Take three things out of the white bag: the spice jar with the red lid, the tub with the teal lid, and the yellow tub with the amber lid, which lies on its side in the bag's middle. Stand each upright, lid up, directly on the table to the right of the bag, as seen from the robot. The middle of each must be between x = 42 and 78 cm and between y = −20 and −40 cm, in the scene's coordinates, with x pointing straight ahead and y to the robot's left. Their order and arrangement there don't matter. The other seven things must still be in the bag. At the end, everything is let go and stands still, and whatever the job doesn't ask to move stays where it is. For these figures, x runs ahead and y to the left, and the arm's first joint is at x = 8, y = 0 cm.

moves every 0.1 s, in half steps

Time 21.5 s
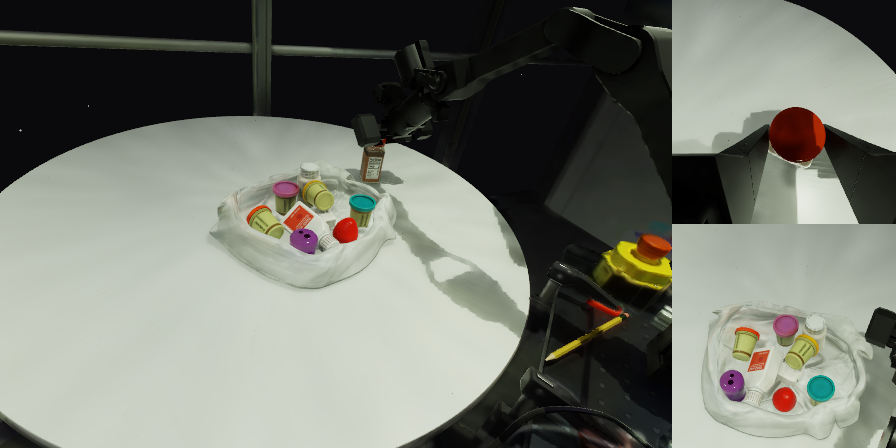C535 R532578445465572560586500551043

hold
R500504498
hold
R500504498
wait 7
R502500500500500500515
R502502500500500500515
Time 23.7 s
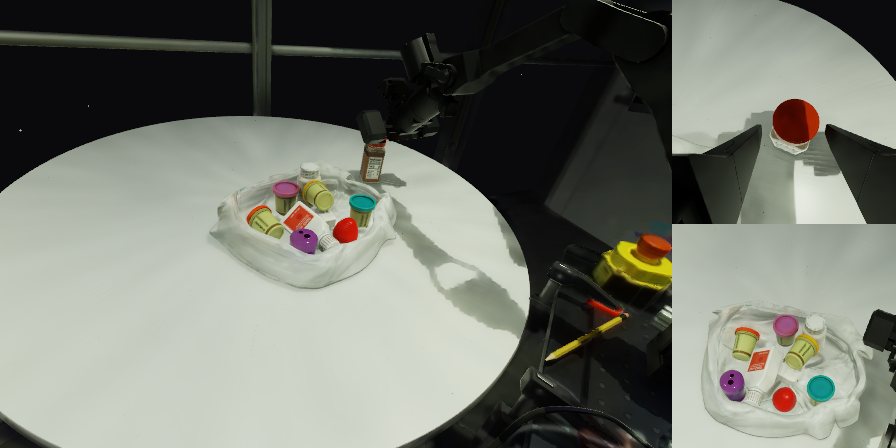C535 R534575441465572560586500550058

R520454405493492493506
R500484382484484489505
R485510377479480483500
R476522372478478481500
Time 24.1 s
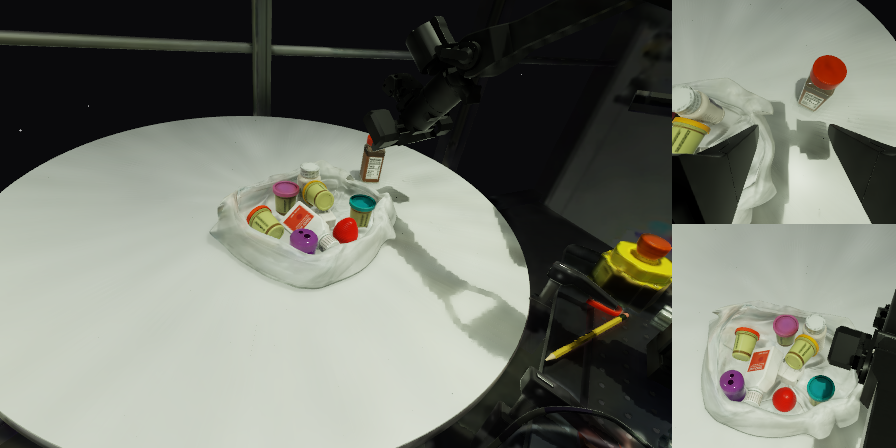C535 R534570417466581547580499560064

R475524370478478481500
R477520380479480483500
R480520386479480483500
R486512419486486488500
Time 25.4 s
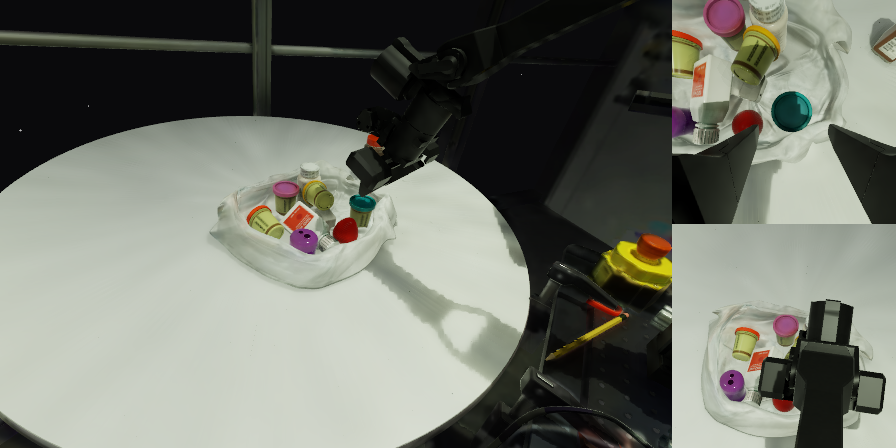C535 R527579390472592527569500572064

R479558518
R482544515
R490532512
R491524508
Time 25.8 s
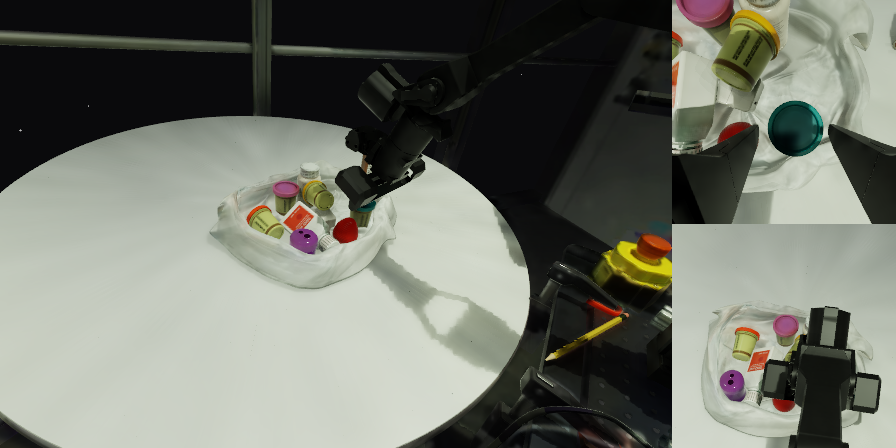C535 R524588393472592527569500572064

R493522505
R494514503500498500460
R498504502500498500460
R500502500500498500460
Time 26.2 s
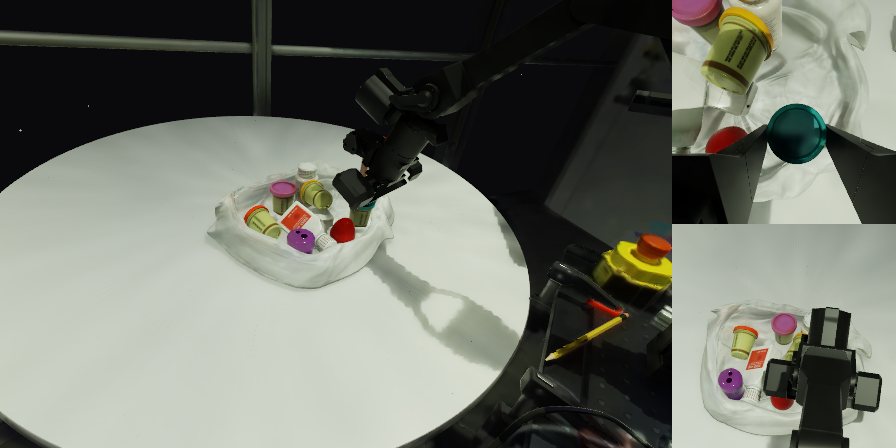C535 R523589394472592528569499572046

R499504496498500500460
R501504496498500500460
R501504496498500500460
R502482498
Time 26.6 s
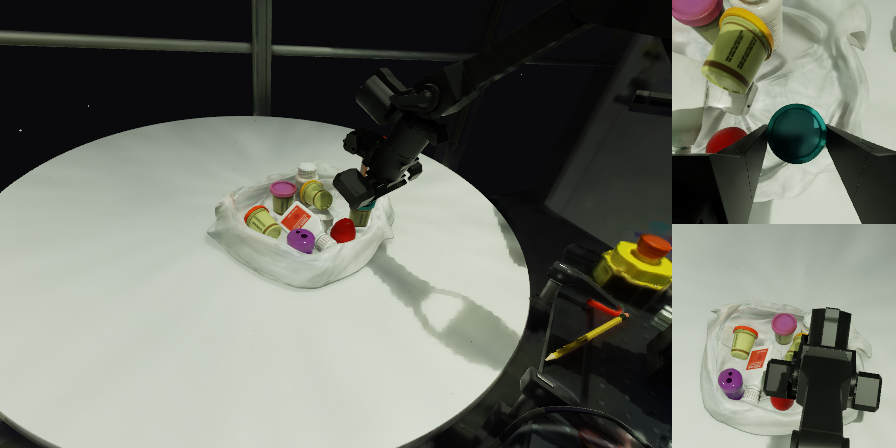C535 R523589394472592528569499572046

R500456498
R498428498
R498410500
R498422500
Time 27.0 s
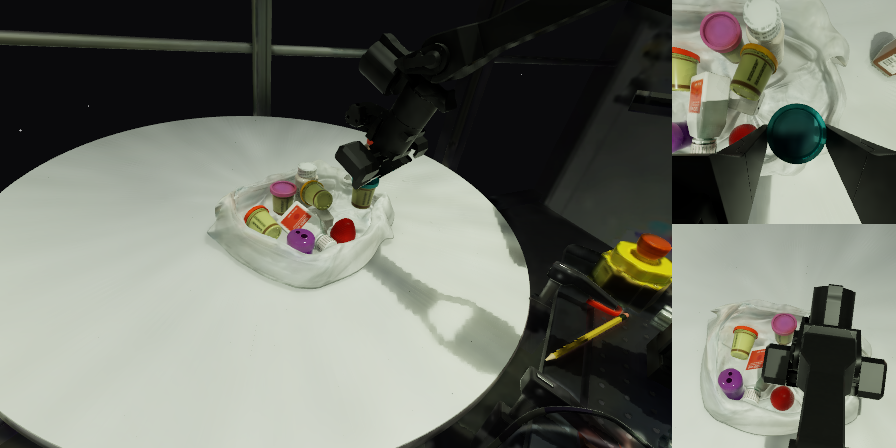C535 R523575394472592527569500572046

R500442500
R500472500
R500492498
hold
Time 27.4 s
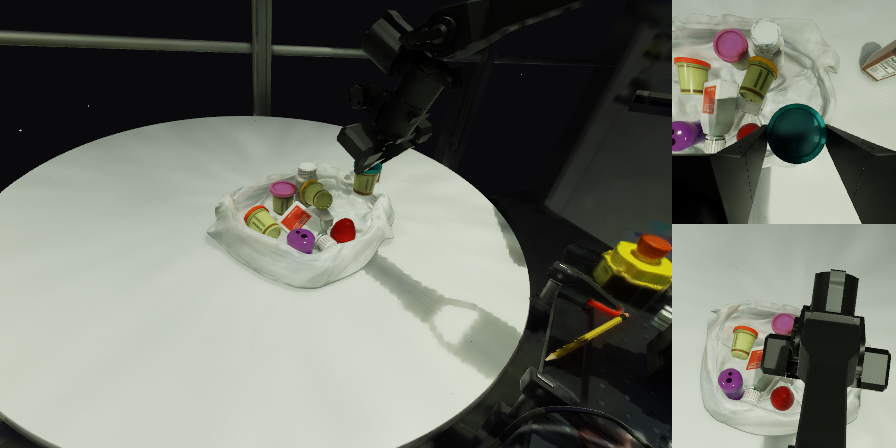C535 R523570394472592527569500572046

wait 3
R516500522500506500490
R532500541500510500490
R555500574500518500490
R569498592500524500490
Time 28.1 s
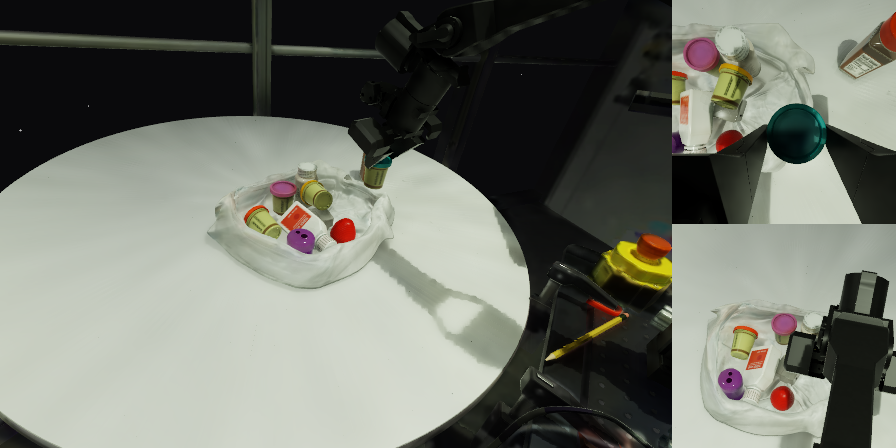C535 R530570404474592529576500566046

R577498602500528500490
R579500604500528500490
R571516595500524500490
R568530590500524500490
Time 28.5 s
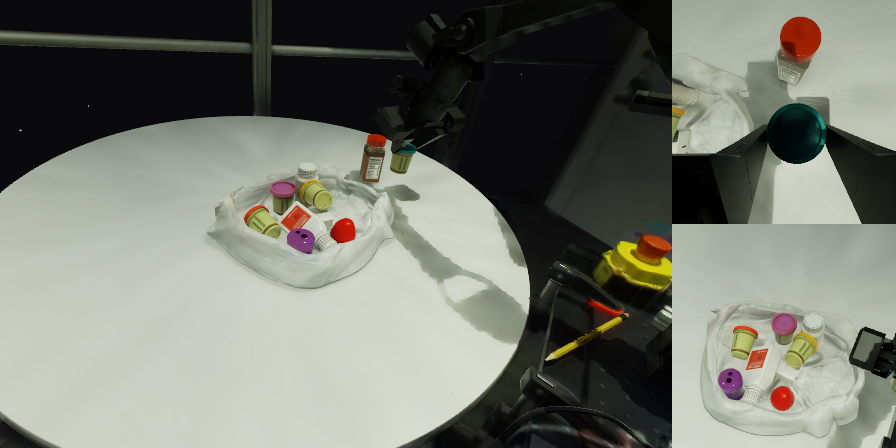C535 R546572424480592533586500550046

R547560561500516500490
R527578536500508500490
R508568513
R503552504
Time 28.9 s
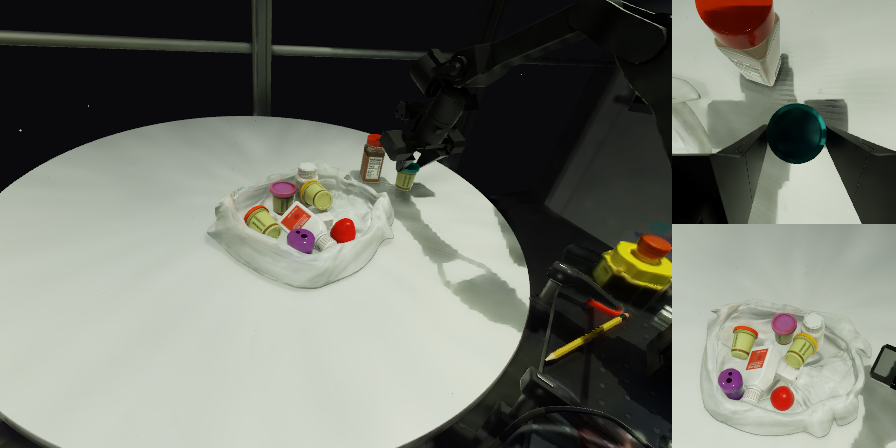C535 R551586430483592534589500545046

R498532500
R498526498
R502514500
R502506500
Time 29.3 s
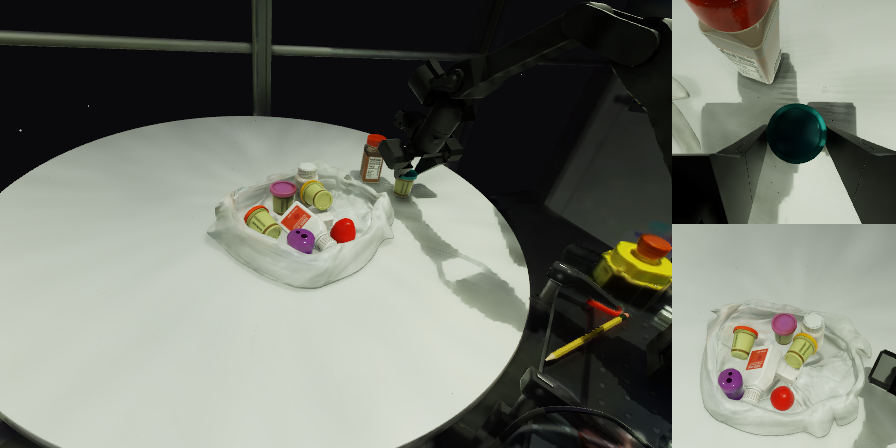C535 R551589430482592535589500545046

hold
hold
R500504498
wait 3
R500502500500502500516
R500500500500500500516
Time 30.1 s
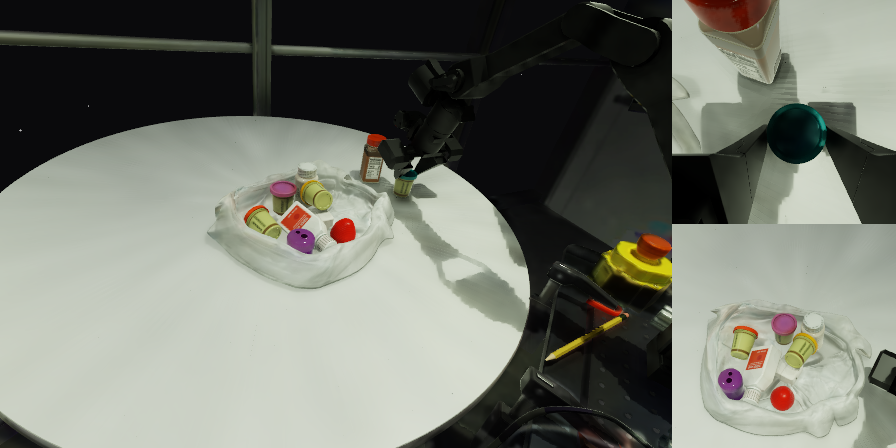C535 R551590430483592535589500545054

R500500500500500500515
hold
hold
hold
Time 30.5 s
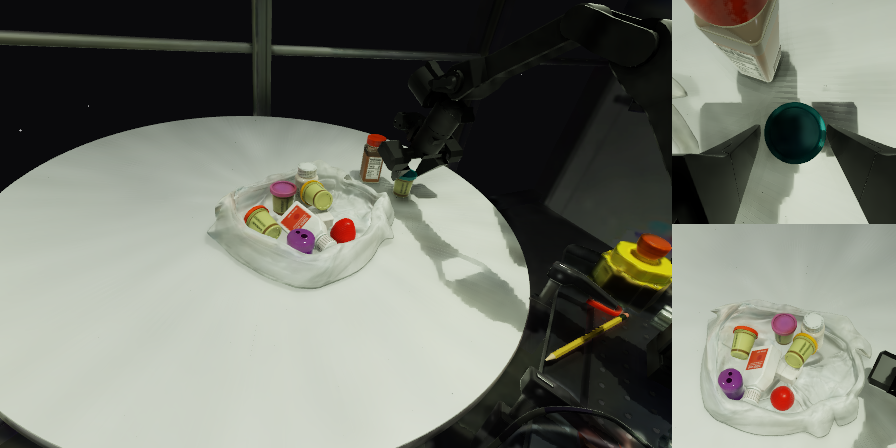C535 R551590430483592534589500545061

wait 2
R506474489
R511452480
R492434457500500500506
R471426440500502500506
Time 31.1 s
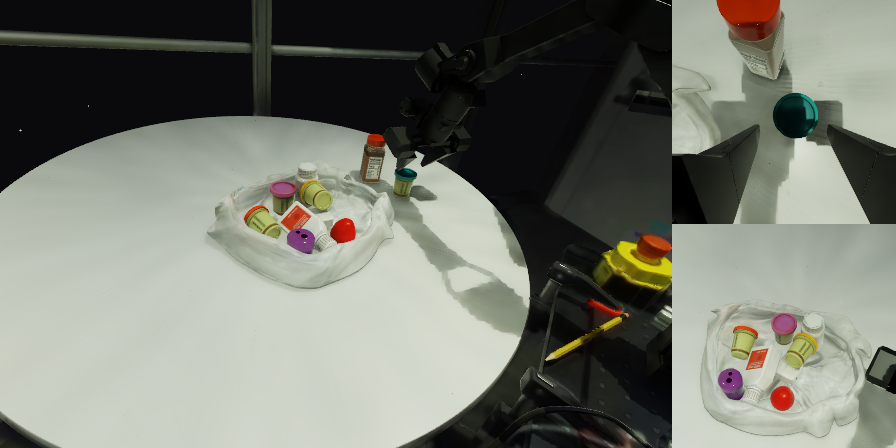C535 R551582426482592534589500545062

R434456426
R410484426500504500500
R397500424
R397498424500504500500
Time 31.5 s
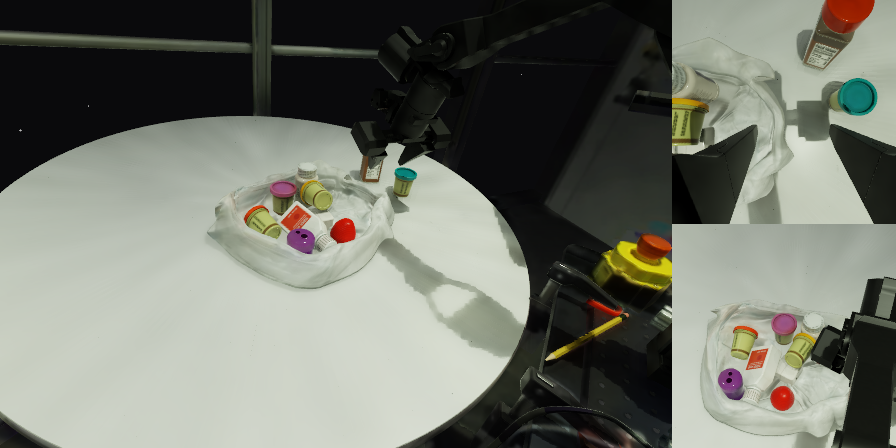C535 R532576410483592535590500544066

R398496428500506500496
R398498426
R405498431500504502495
R412498436500504502500
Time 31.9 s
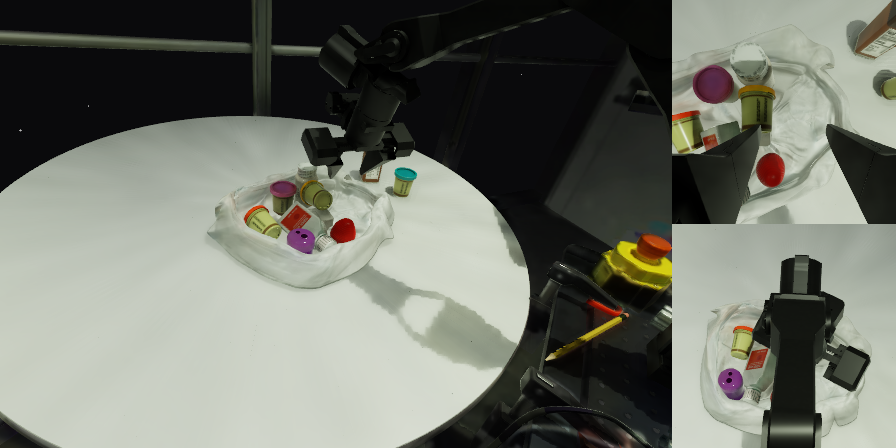C535 R515575397484592536591499541060

R439498456
R461498472
R486502490
R496500499
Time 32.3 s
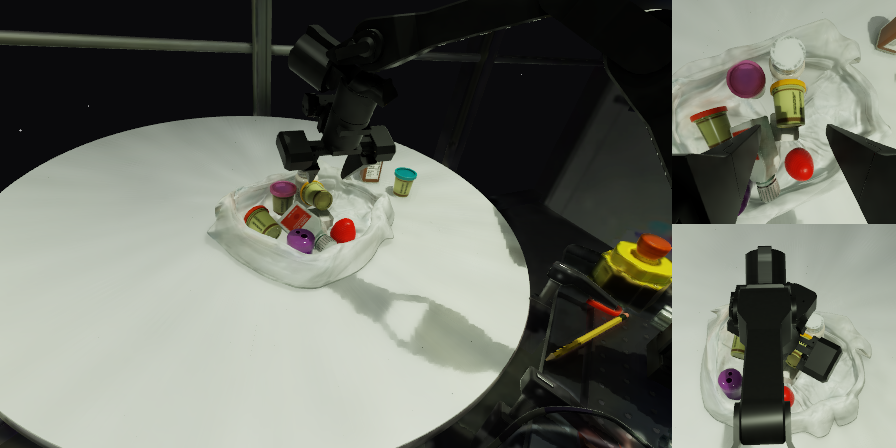C535 R506575391485592536592499540060

hold
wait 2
R493520509502494500500
R489540518502486500500
R488556522500488498500
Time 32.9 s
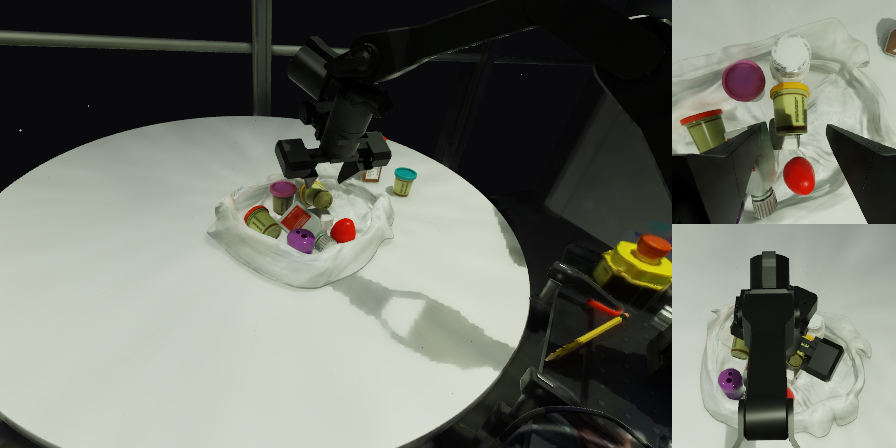C535 R505580393483592536589499545060

R486558525
R489544520
R492530512
R495522509
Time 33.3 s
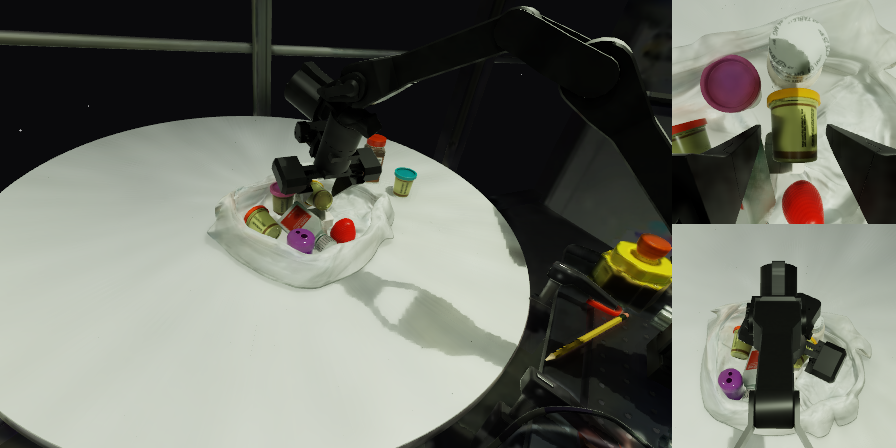C535 R503589396483592535589499545060

R495520509
R497512505500500502460
R498504500500500500460
R500500500500500500460
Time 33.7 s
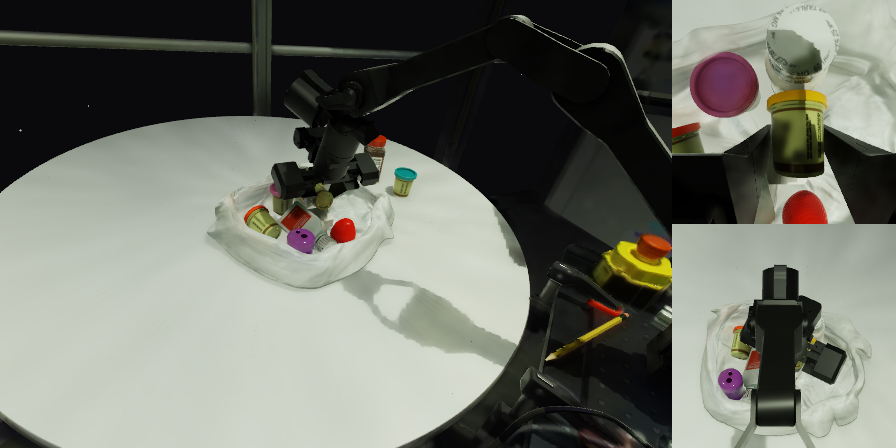C535 R503591397483592535589499545040

R498498500500500500461
R498498500500500500461
R500500500500500500461
R505480491
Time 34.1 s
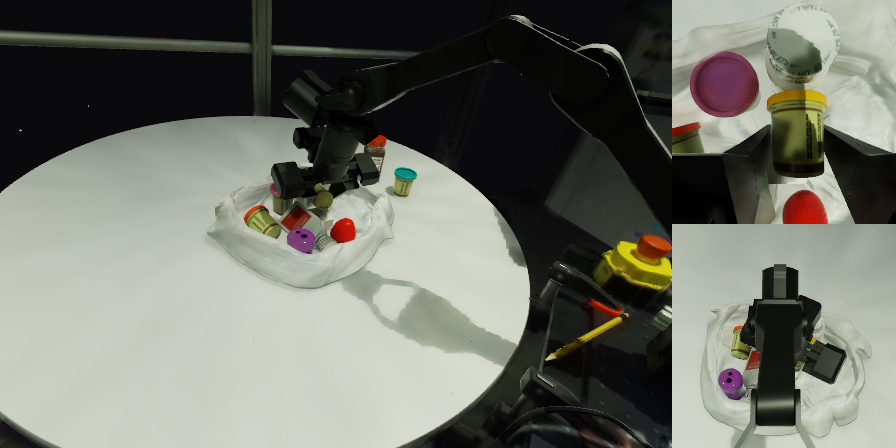C535 R503591397483592535589499546039

R509460484
R512440476
R515428471
R514442477
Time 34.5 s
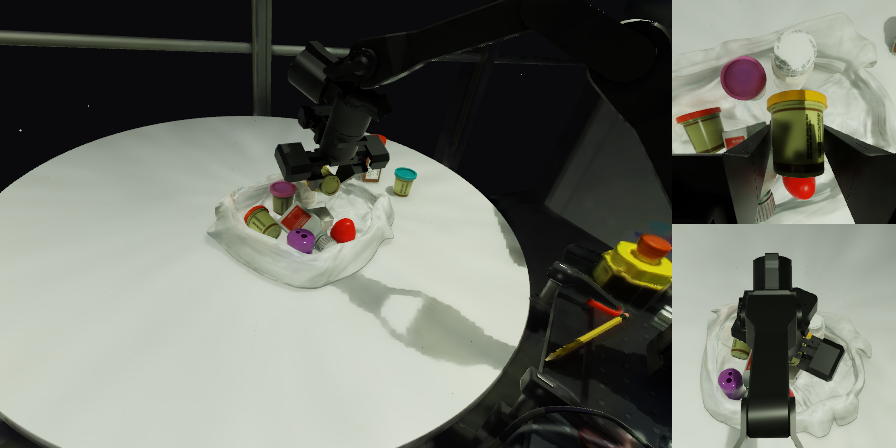C535 R505579392483592535589499546039

R509458484
R505480491
R504494497
hold
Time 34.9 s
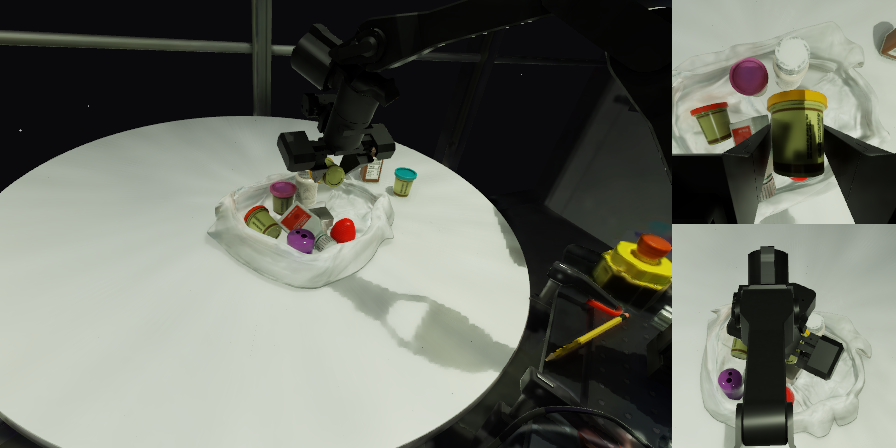C535 R506575391483592535589499546039

hold
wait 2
R525500502502500502490
R548502506505502503490
R585506508509502505490
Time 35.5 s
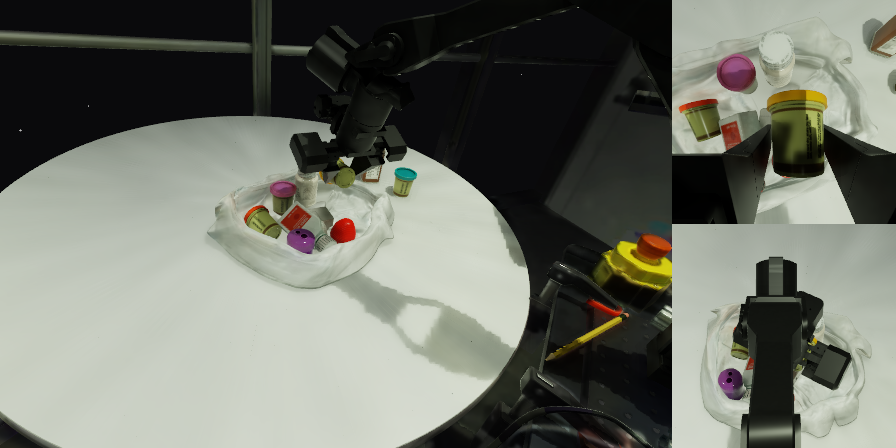C535 R510575391482591537589499545039

R612508511513504506490
R628510512513504506490
R630508512513504506490
R632508511513504506490
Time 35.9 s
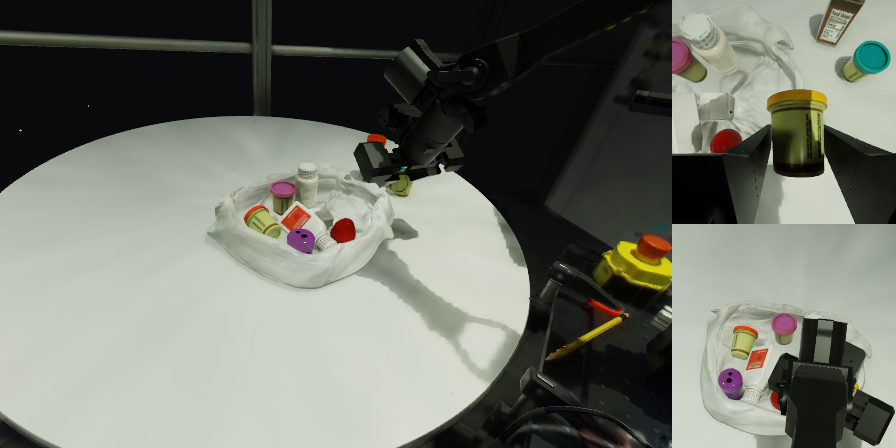C535 R534576393480587545591499542039

R630508512515504505490
R630508512513504506490
R630508512513504506490
R617526510513504504490
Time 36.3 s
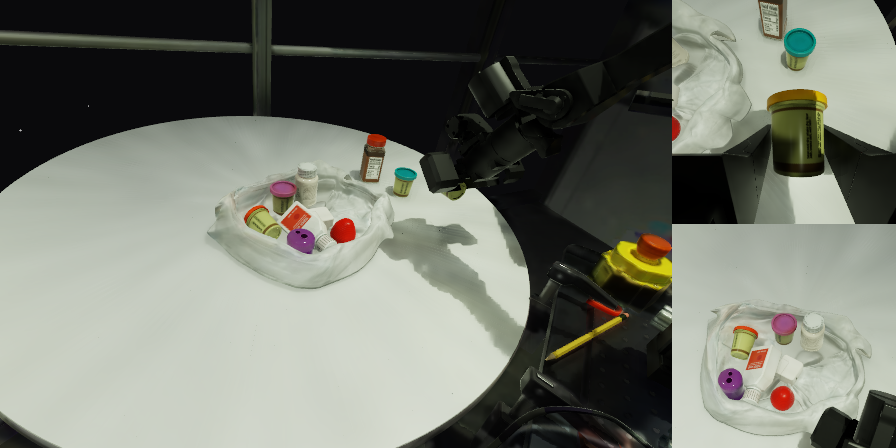C535 R564577395477581555592499539039

R605544508511504504490
R568566504507502503490
R539582501505500503490
R510570500
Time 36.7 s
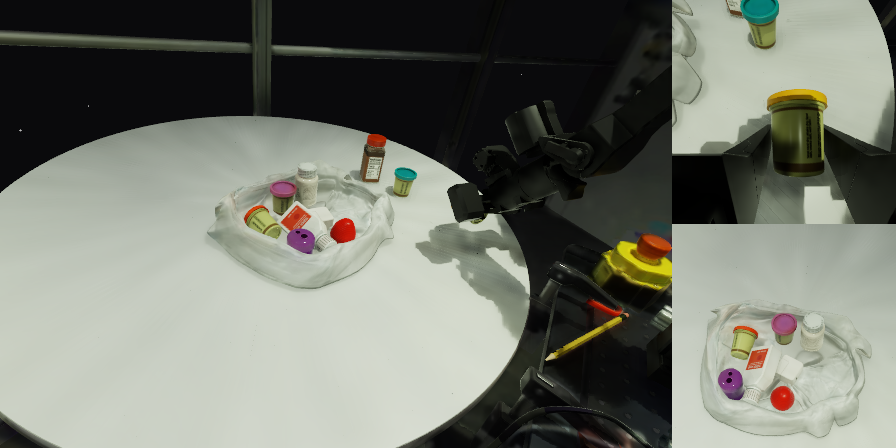C535 R576588396476578559593500538039

R504554499
R498538500
R500528498
R500514500
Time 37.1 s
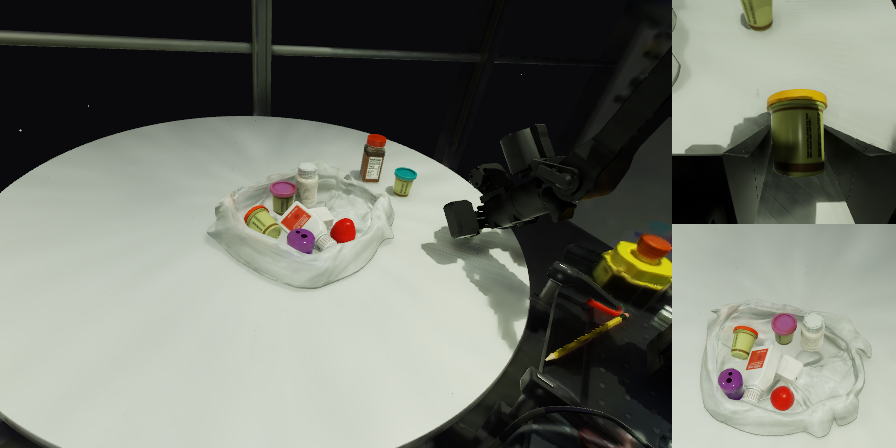C535 R576597396476577559593500538039

R500506498
R500502498
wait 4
R498500500500500498518
R500500500498500498518
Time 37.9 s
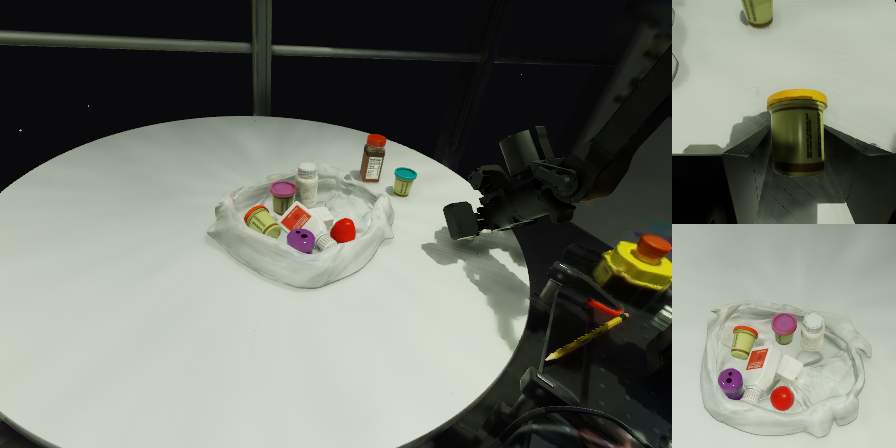C535 R576597396476577559593500538039

R500500500500500500517
hold
hold
hold
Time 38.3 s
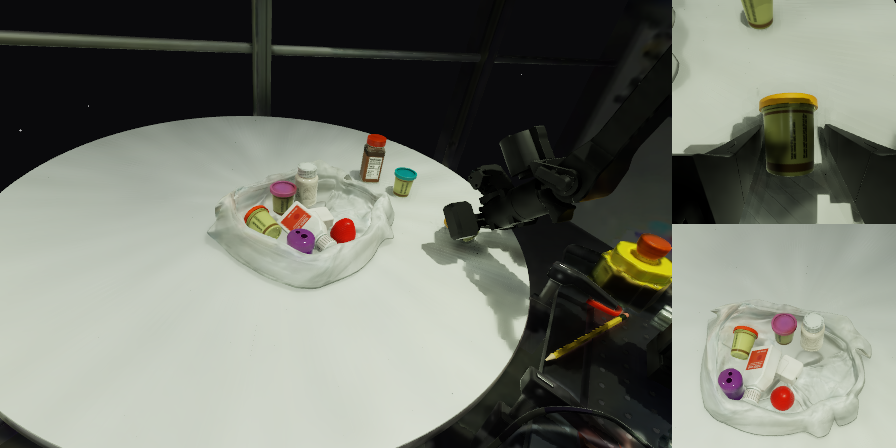C535 R576597396476577559593500538056

hold
hold
R502502498489500496500
R502500500478500492500
